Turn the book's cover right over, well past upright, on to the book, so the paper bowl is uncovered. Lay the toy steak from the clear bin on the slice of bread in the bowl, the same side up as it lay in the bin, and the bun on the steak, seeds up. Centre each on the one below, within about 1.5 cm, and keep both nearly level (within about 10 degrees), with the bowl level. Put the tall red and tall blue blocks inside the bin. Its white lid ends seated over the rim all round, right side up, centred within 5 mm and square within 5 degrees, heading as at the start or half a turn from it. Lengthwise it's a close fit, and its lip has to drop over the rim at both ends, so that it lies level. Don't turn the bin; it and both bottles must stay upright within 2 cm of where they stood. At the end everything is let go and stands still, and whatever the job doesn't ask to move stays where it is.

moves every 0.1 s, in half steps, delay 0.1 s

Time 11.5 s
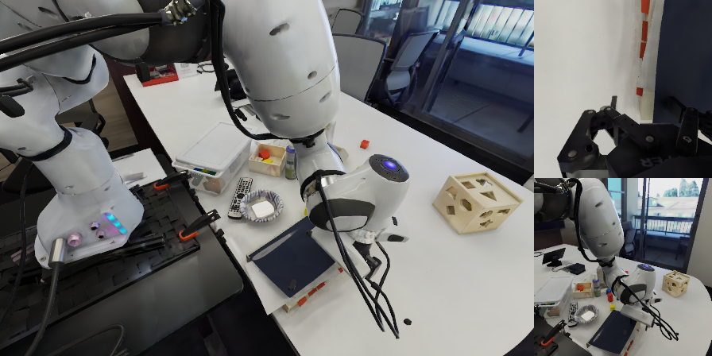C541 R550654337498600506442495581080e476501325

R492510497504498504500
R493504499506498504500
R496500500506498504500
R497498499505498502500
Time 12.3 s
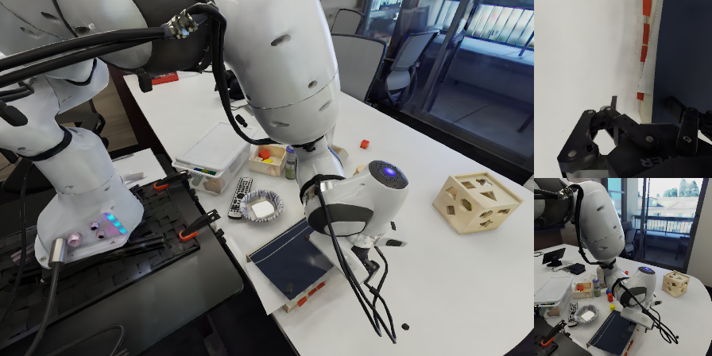C541 R549656336498600507441493581080e477503324

R497498504
R497498504
R497500504
hold
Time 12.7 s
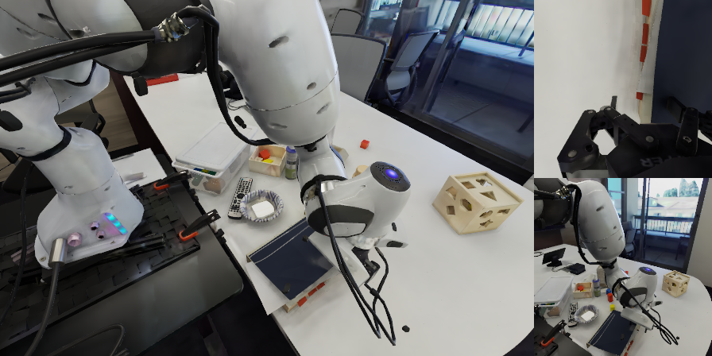C541 R549656336497600508441492580080e476503323

hold
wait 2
R493472504
R486442507
R471434532498496501491
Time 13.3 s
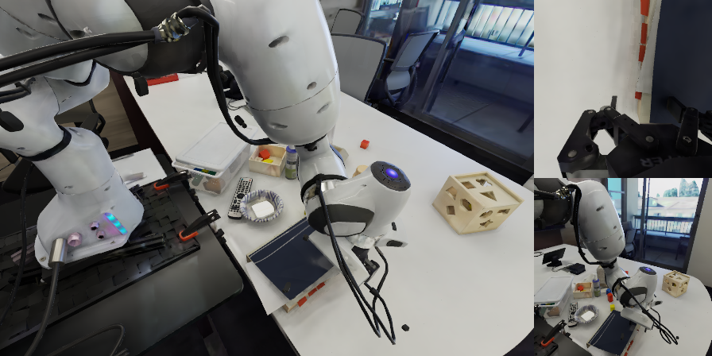C541 R549655337497600509441491580080e476502323

R454432552498492501491
R438438569496490502493
R428446576496490502500
R425452578495490503500
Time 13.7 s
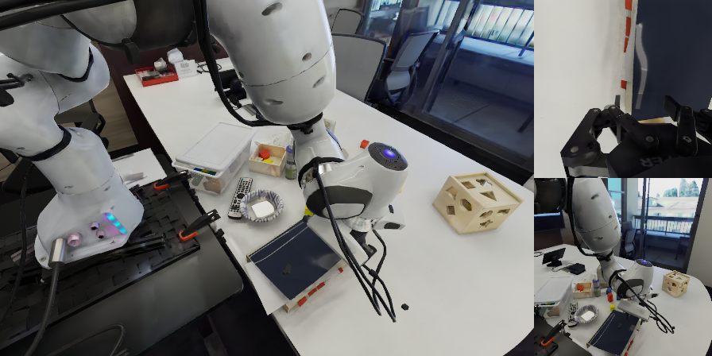C541 R547649345496599510437490577071e474497325

R425454578496492500500
R441462556495496498500
R445462555494496496492
R445462556495494494492
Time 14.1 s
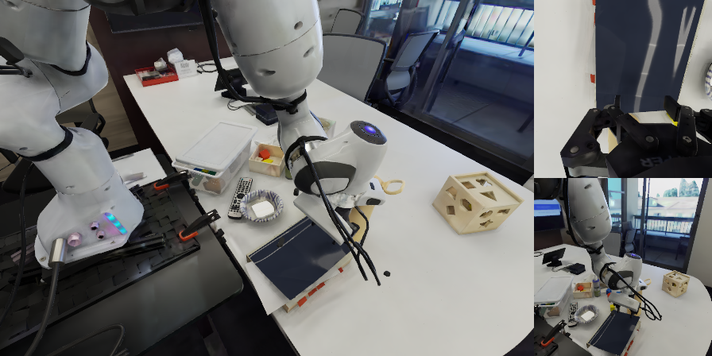C541 R538645357493599509433488573071e472491331

R439460566495494494493
R448464553495496494500
R447462555495496494500
R448460557495494494500
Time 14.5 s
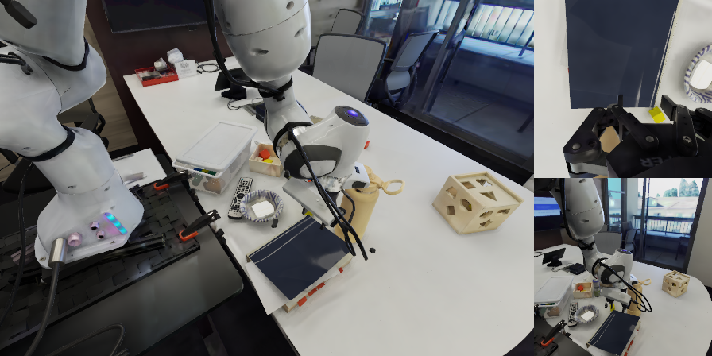C541 R532642366492599509430488570063e470487335

R443460564496492493500
R452464551496494493500
R450464552496496493493
R447462555496496493493
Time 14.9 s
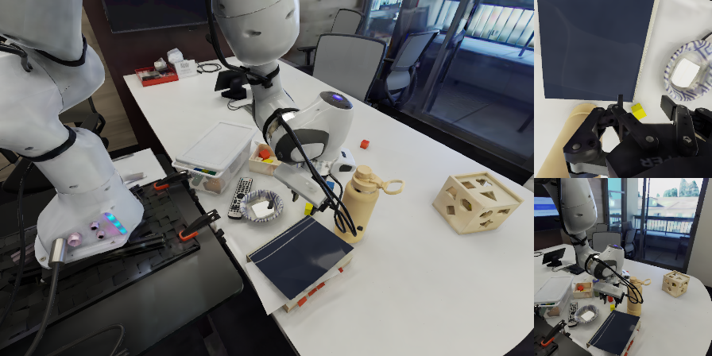C541 R526639376491599508427488567062e468483340

R443460564496494493494
R452466551496496493500
R453464553496494491500
R452464555496494491500
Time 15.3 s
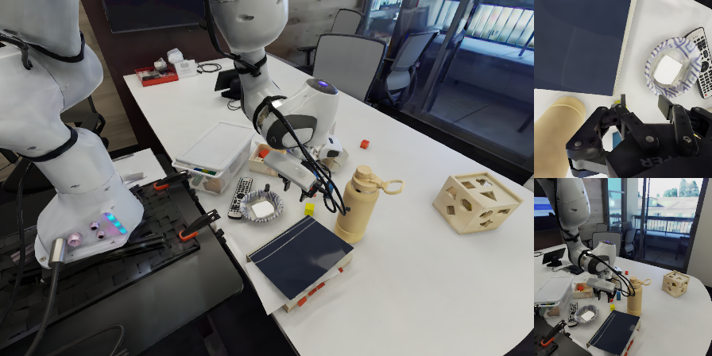C541 R520637385490599508424487564056e465480344

R445462565496494491500
R453466550496496493500
R453464553496496493490
R451464554496494493490
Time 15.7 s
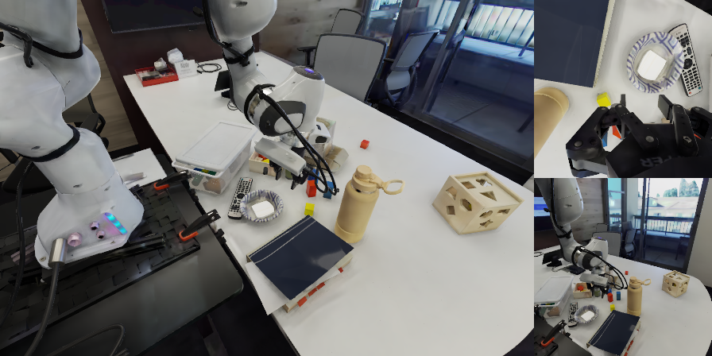C541 R513633396490599507421488560055e463477349

R445462561496494493493
R454466547496496493500
R453466548496496493500
R450464552496496493500
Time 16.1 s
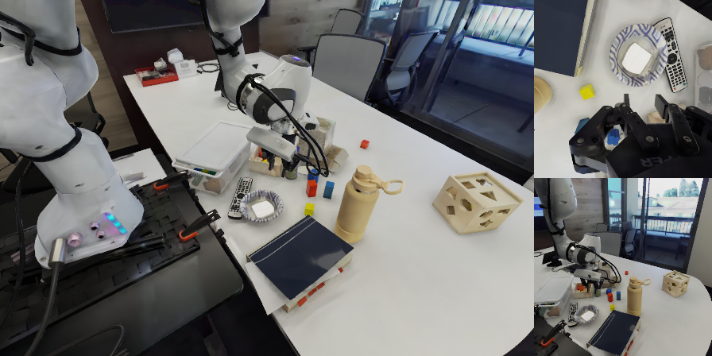C541 R508631405491599507418488557046e460476353

R445462559497494495500
R453466546496496496500
R452466546496496496500
R450466547496496496500
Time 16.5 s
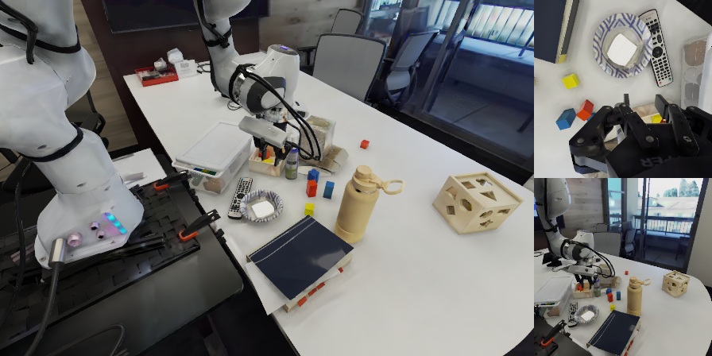C541 R501627416491599507415489552046e457474357

R444464557496496496500
R452468542494498496500
R451468545494496496500
R451466549496496496500
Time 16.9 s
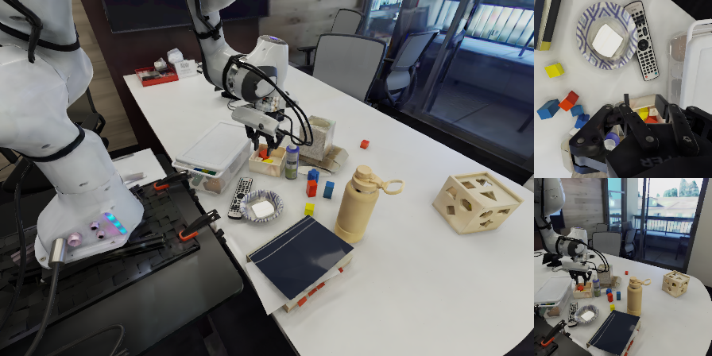C541 R495625425491599507413489549046e455472360

R448464557496494496500
R460468545496498496500
R460468549496498496500
R460466554496496496500
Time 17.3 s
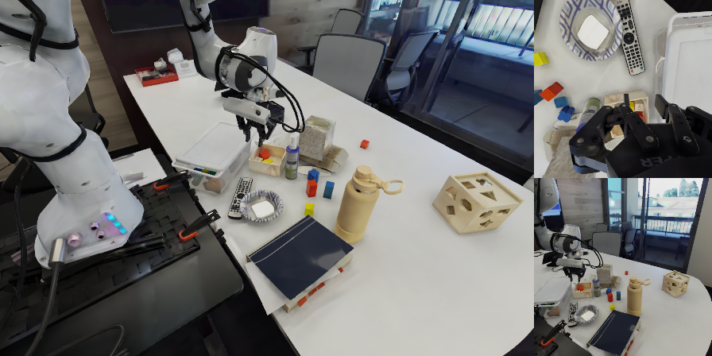C541 R488622434490599506411489544046e452471364

R456464564496494496500
R465470551496496496500
R468470547496498496500
R471472541496500496500
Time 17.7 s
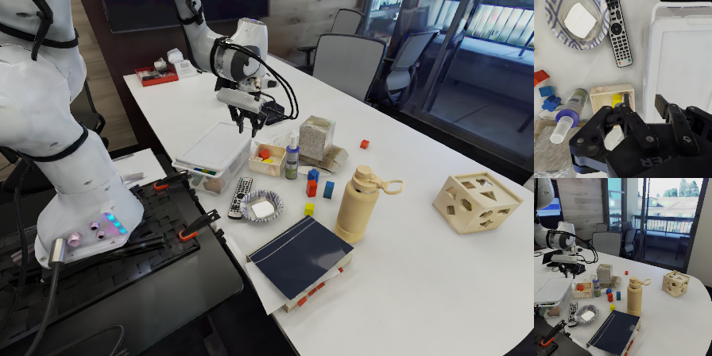C541 R481618444490599505409489540046e450471368

R472474538496500496500
R475476535
R479478530496500496500
R485482523
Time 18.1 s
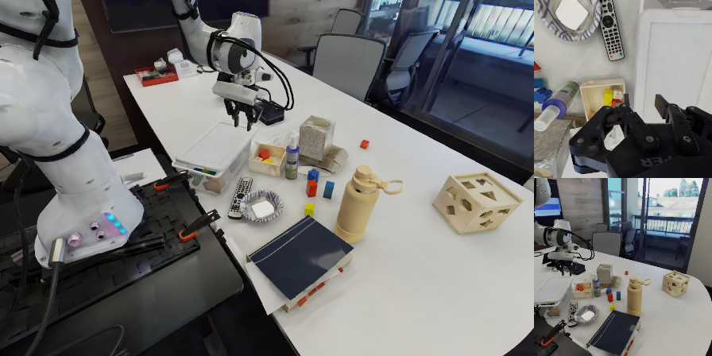C541 R477616450490599504408489537046e449470370

R488484517
R489486514498502496500
R489486514
R489488514
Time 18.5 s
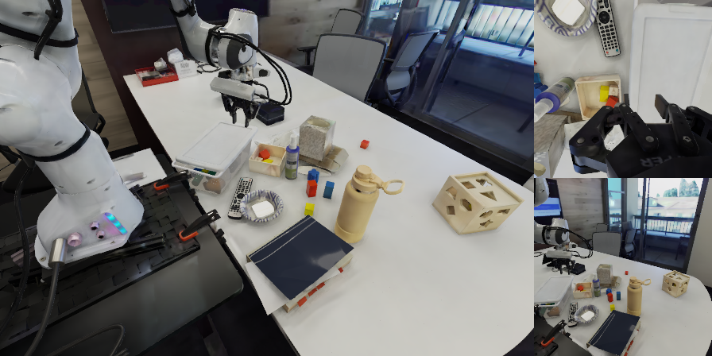C541 R475615454490599504407490536046e448470372

R489488514498502496500
R490490512
R493492508
R497494504
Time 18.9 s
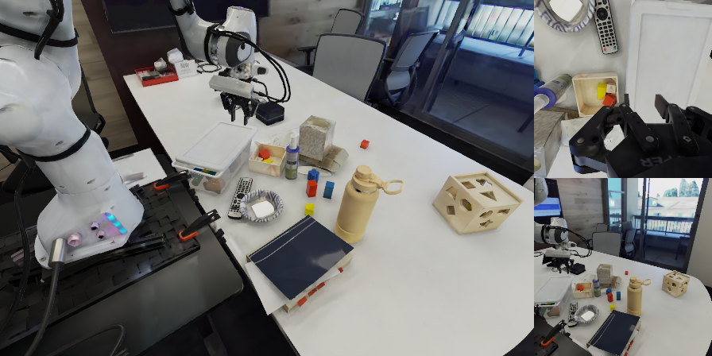C541 R474614456491599504407490535046e447470372

R498494501496504497500
R497494499496504497500
R497494499496504497500
R497496499
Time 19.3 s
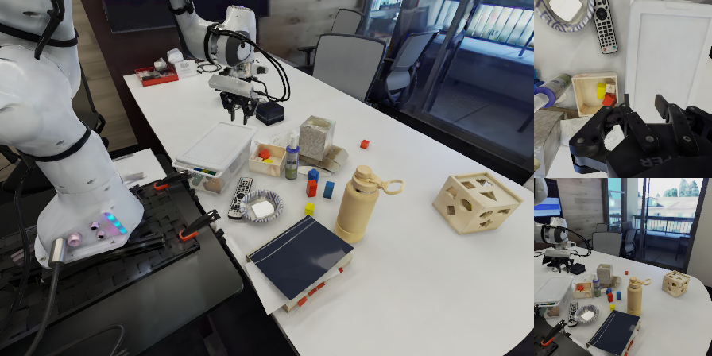C541 R474614456491599504407490535046e447470373

R501496497
R504496496
R506496495
R506496495
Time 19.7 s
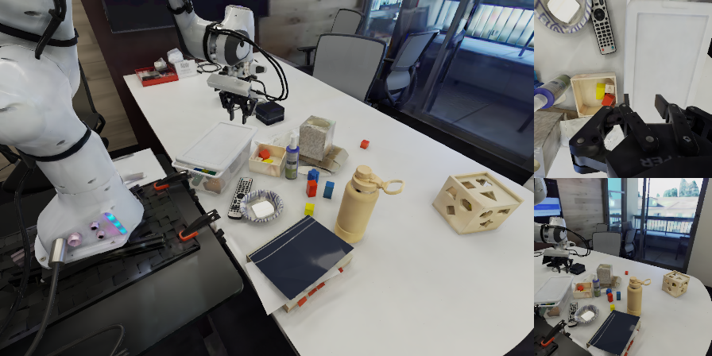C541 R473614457491600503407490536046e447470373

R504498496
hold
hold
hold
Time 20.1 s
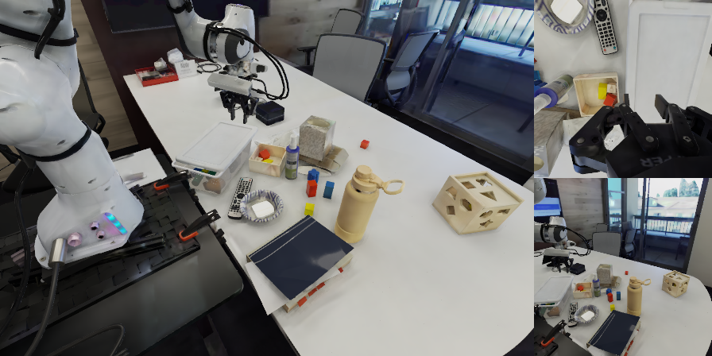C541 R474613456492600503407491537046e446470373

hold
hold
hold
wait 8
R504512507
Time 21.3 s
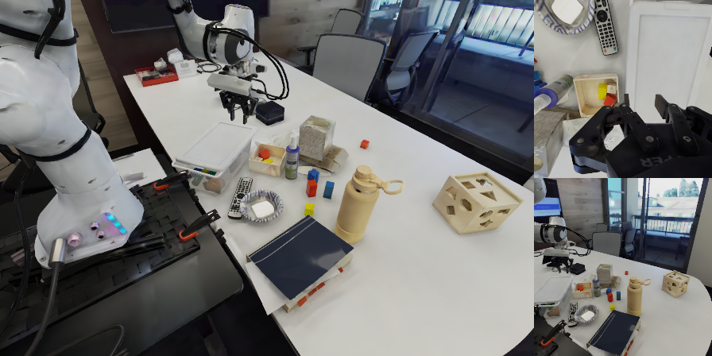C541 R474613456492600502407492536046e446470373

R508524512
R506554513
R504582516
R502584521
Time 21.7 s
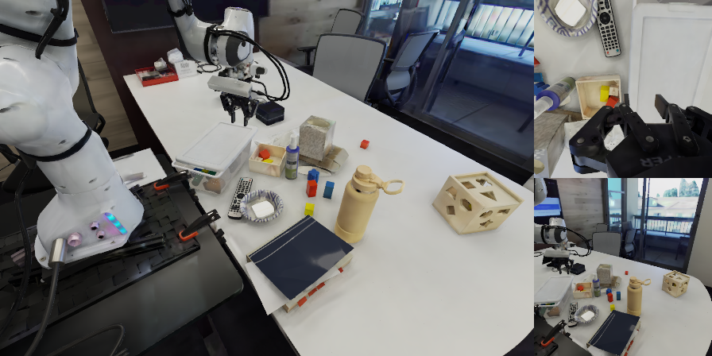C541 R474616455493600500407494536046e447471374

R501592524506500504500
R502590526506500504500
R504584525506502504500
R504566525505502502500
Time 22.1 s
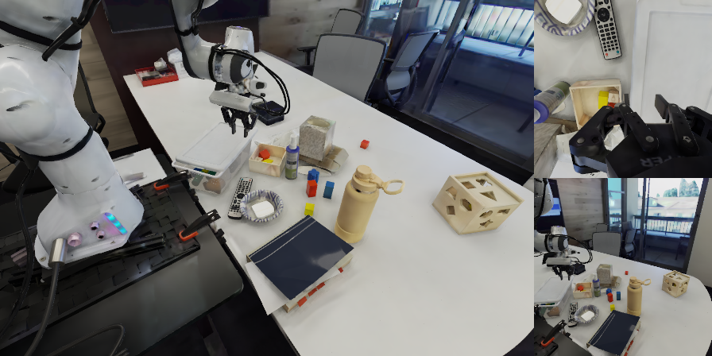C541 R474627454493600500407493536046e452477379

R505556524
R505548524
R505544524
R504540522
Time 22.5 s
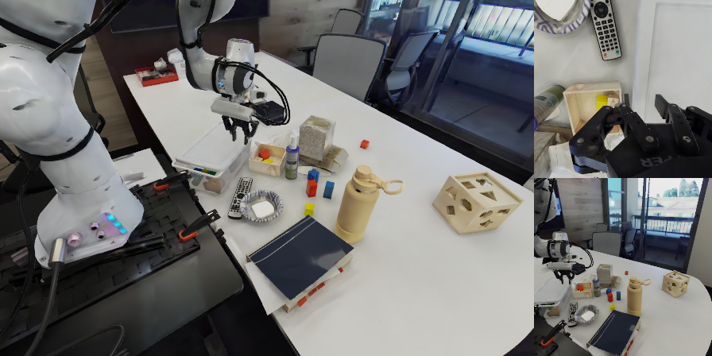C541 R474635454492600500407493536046e455481382

R504536521
R502534517
R500532513
R499530512
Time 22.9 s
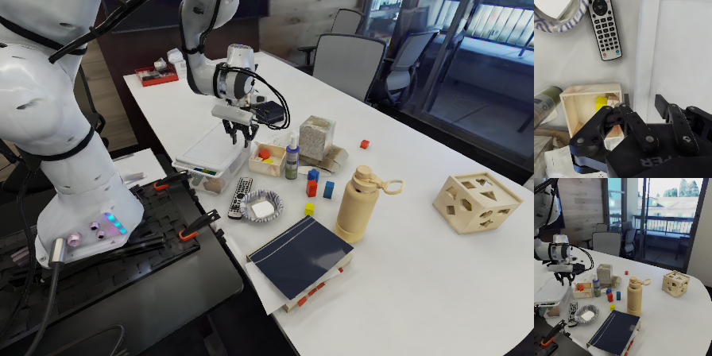C541 R473638454492600501407493536046e457483384

R499526512
R499522512
R500518513
R501514515
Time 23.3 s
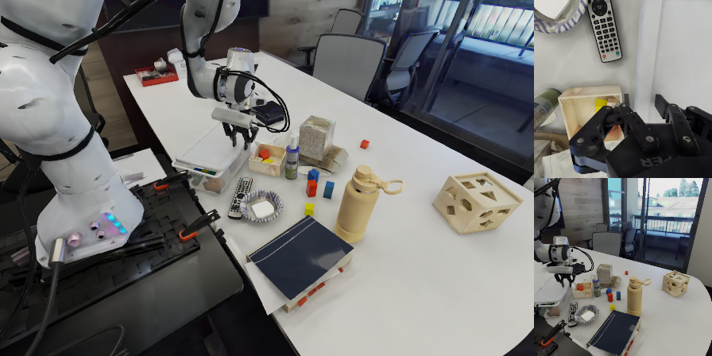C541 R473640454492600501407493536046e457485385

R499512516
R499512516
R500512513
R503510510503500501460
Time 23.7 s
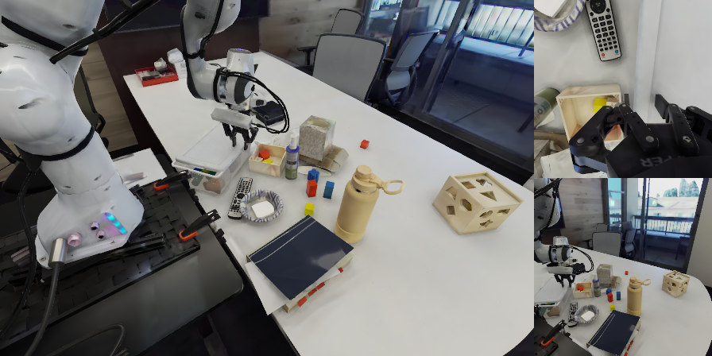C541 R473641454492600502407492536046e457485385

R504506507503500501460
R502508504501500502460
R499510498499500503466
R499512494499500503476
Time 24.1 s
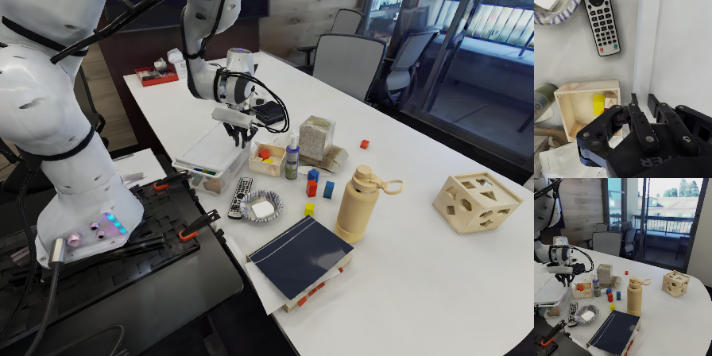C541 R473640456493600504407492536023e458486385

R498512492499500503477
R498512492499500503477
R498512492499500503478
R498512492
R498512492
R498512492
R498512492
R498512492
R498512492
R498512492
R498512492
R498512492
R498512492
R498512492
R498512492
R496500488
R494486483
R494464501499502503490
R493440517499504503490
R486436543498508501490
R481438561496514502490
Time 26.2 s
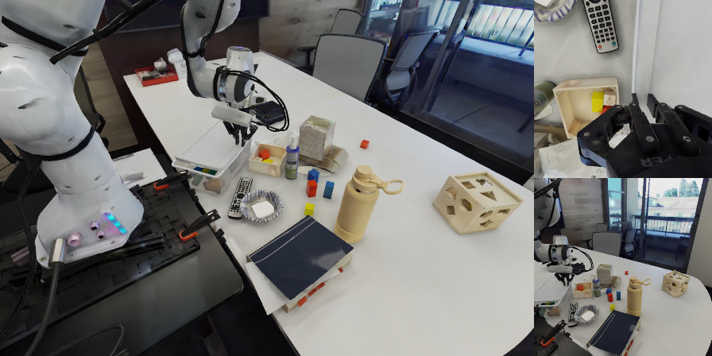C541 R473638459493600505407491537022e457485385

R476446572494516501490
R478460555494512501490
R471468559495512503490
R469472563495514503490
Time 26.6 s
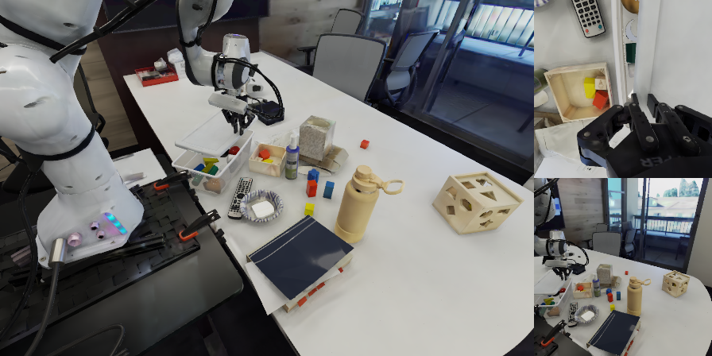C541 R471632470494600506410492542022e454484388

R464476572495518503490
R470482557495514503490
R464488558495514503490
R459490561495516503490
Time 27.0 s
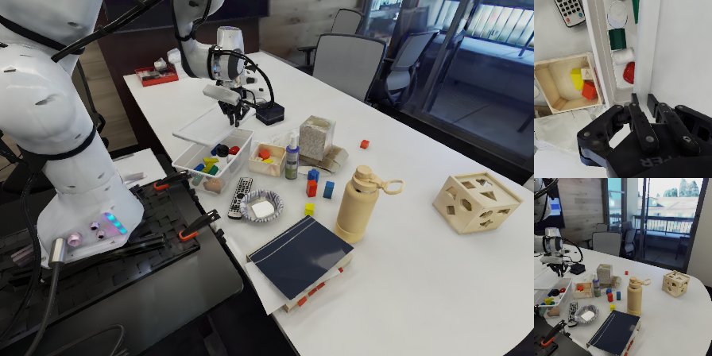C541 R466629480495600507412493548022e451485393

R453492568495518503490
R461492553496514504490
R454494552496514504490
R450494552495516503490
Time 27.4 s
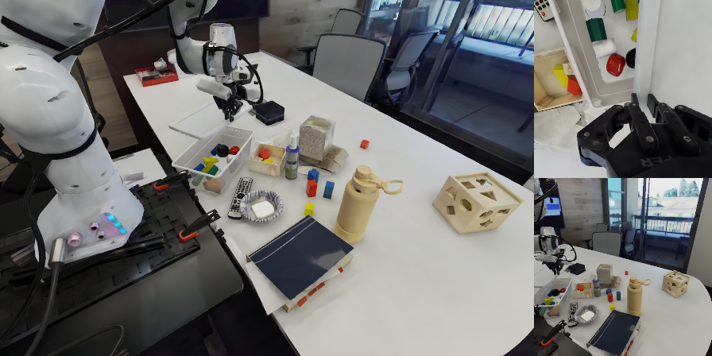C541 R459629490496600507416493553022e447487398

R445494559495518503490
R452494546495514503490
R449494550495514503490
R448496553495516503490
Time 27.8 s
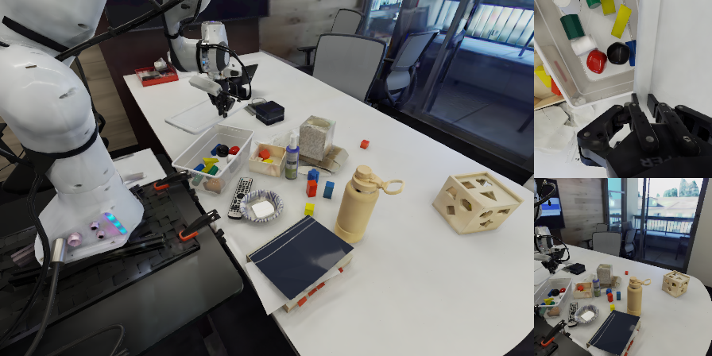C541 R451629498497600508419493559022e443489403

R443496560495518503490
R453496548493514504490
R449504550493516504490
R447510551495518503490
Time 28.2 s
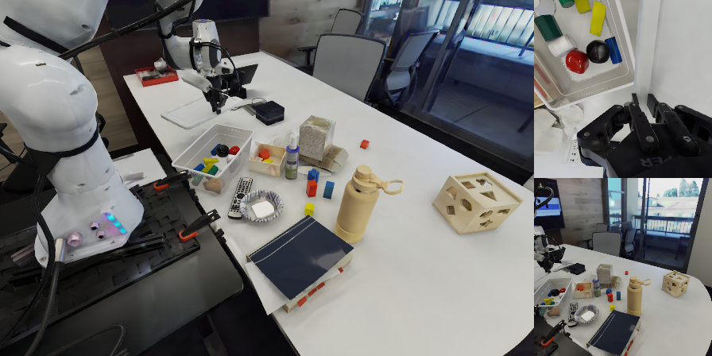C541 R443629507498600508424493564022e439492408

R445514552495518503490
R439530548495520503490
R437544545495522503490
R446548536495520503490
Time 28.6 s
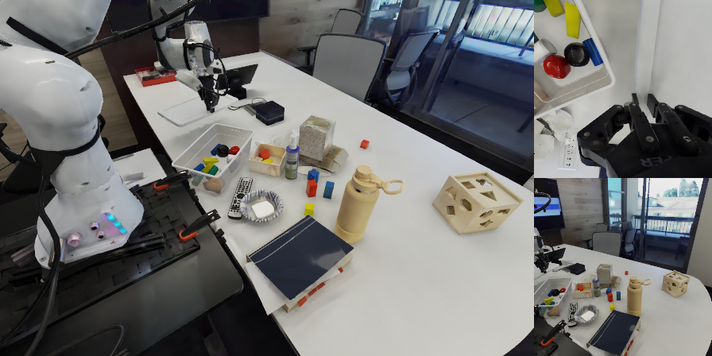C541 R435632514499600509429493570022e434497413

R451560522495520503490
R455568513497520504490
R457576508497520504490
R459582507499520503490
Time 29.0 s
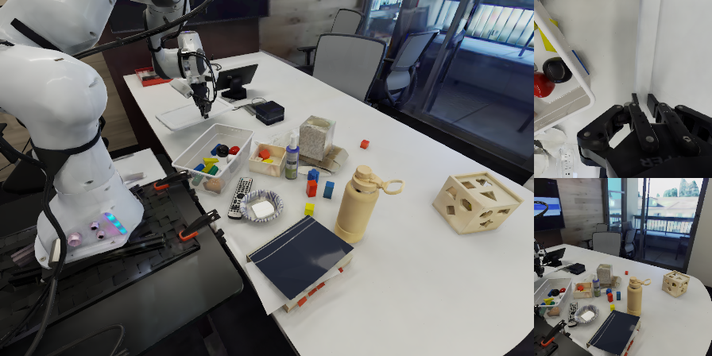C541 R426641517500600507435495576022e429504419

R460582504499518503490
R464576504501518502490
R474558506501514502490
R483548506502510504490
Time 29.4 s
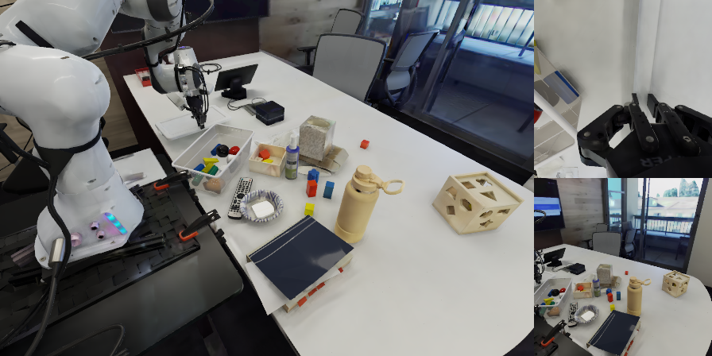C541 R420654516501600507442495581022e424512423

R490538507502508504490
R495532507502508504490
R496528506499506503490
R496524506499506503490
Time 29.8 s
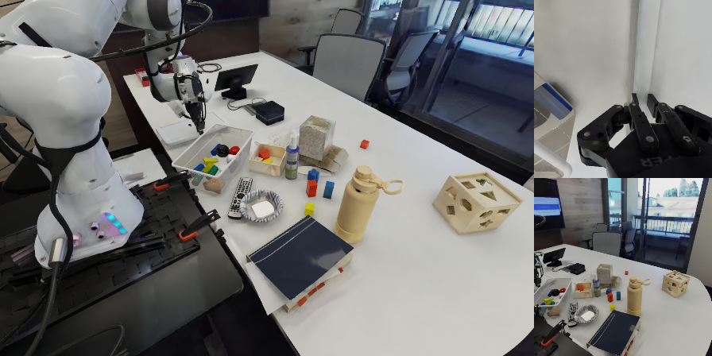C541 R418661516501600507444495583022e423517425

R495516507
R497512504
R497510499
R498510496
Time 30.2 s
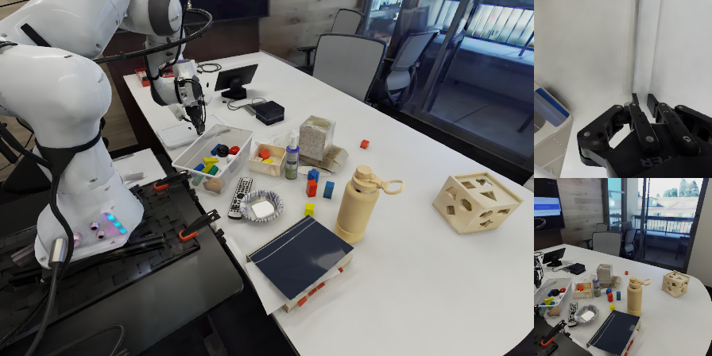C541 R418664516501600507444495583022e422520426

R497510495
R497508495
R498504496
R498502496
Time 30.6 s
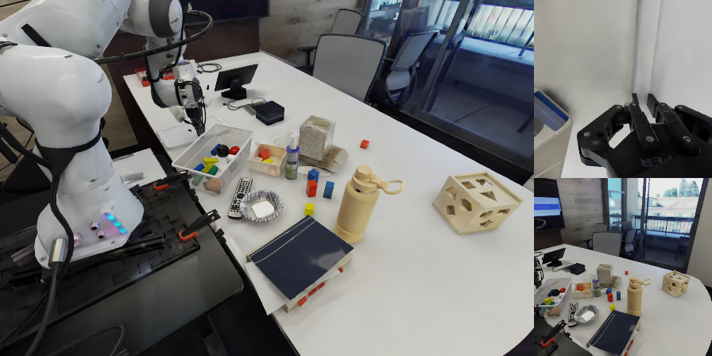C541 R418666515501600507445494583022e422521426

hold
R499498498499502503514
R499498498499502503512
R499498498499502503512
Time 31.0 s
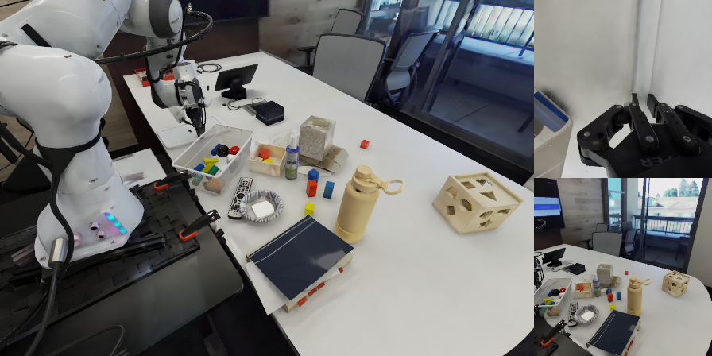C541 R418666515501600507445494583025e422521426

R499498498499502503505
hold
hold
hold
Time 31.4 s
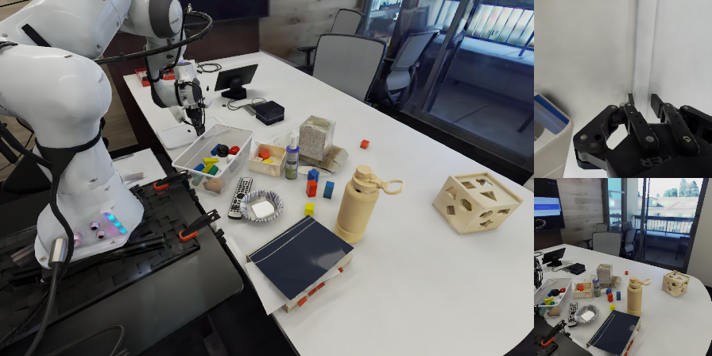C541 R418666515500600507447494584034e422521426

hold
hold
hold
hold
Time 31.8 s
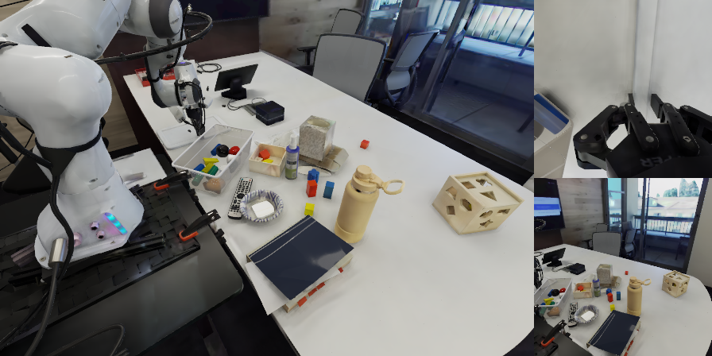C541 R418666515500600507446494584034e422521426

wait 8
R499470489500498500506
R500442482500498500506
R507410461496486500505
R515386437491474500500
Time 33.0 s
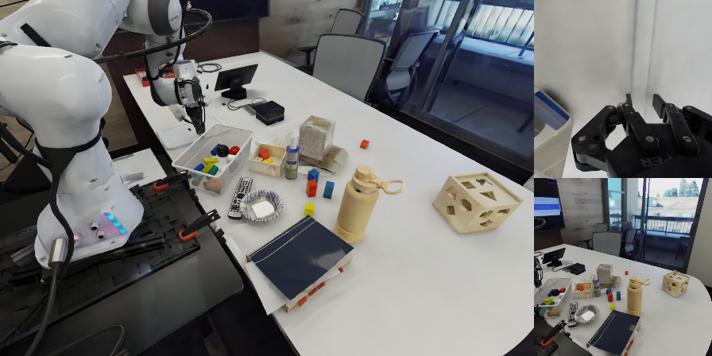C541 R418663516500600508445494583040e422518425

R525376411487462500506
R531374393484454499506
R533378383482448500518
R533382378481446498513
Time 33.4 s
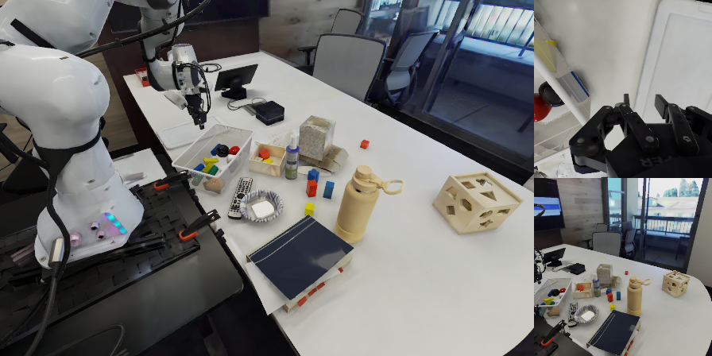C541 R421647508499600504431497573047e426504419

R535394377483446497511
R537406377485446496500
R538426378485448496511
R539442382485450496511
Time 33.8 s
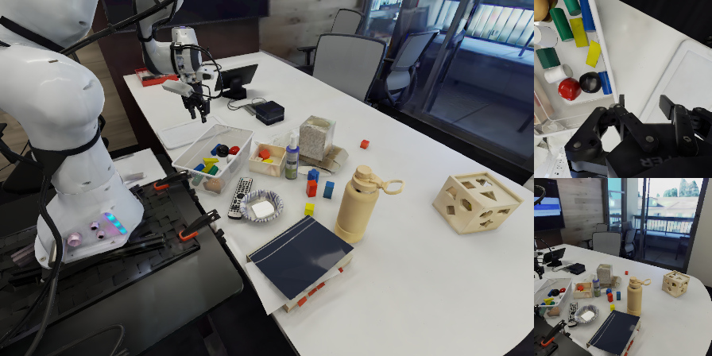C541 R426634496499600497417501555059e430490410

R533456401489458496509
R533468405489462496500
R534476403491462496500
R534480407491464496500
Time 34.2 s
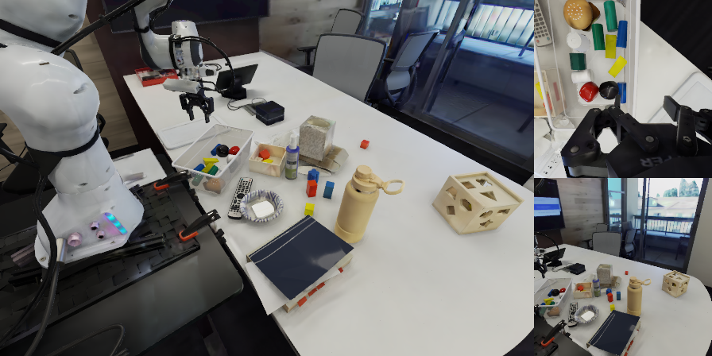C541 R431628482500600491407503536070e432481402

R538484405491462496508
R538486405492462497508
R538488410492462497507
R539494409494462496500
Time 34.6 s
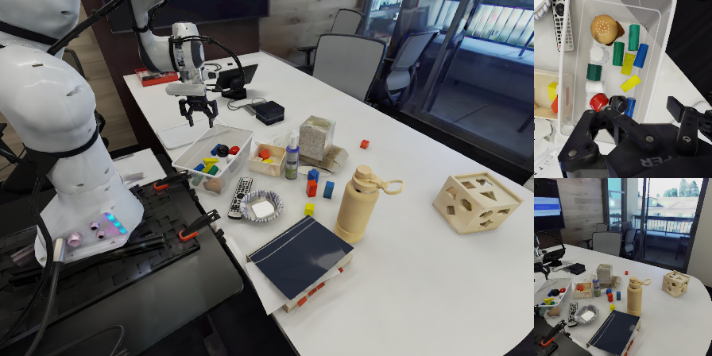C541 R436627466502599485401505516079e434477396

R539498409494460496500
R536500415496462496500
R536506420496462497500
R537512421496462497500
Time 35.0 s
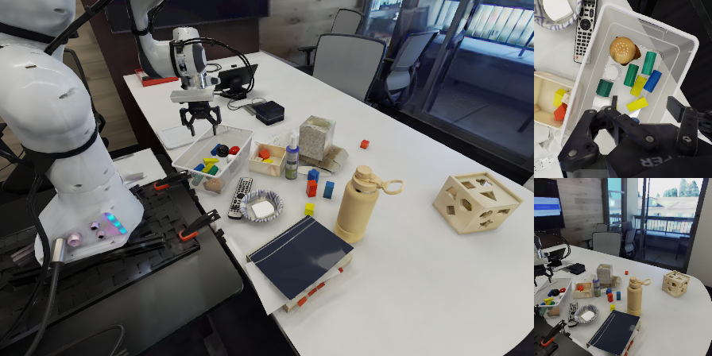C541 R441629452506598479400505498078e435474391

R539516425499462498500
R536516433499466498500
R531514442501470497500
R526510454501474497500
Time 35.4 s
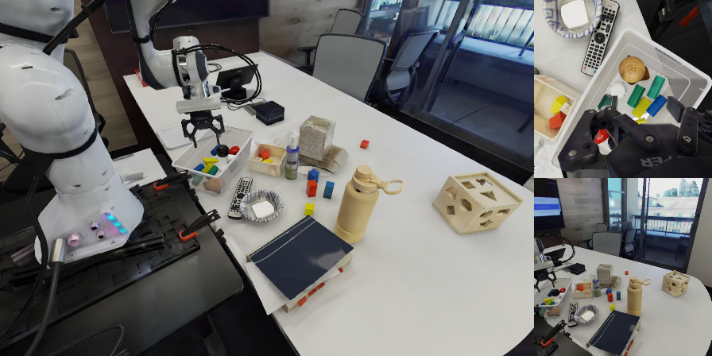C541 R446632440509597476402505481078e436473389

R521506465502478499500
R517502476504480498500
R517500485504484498500
R514498488505486497500
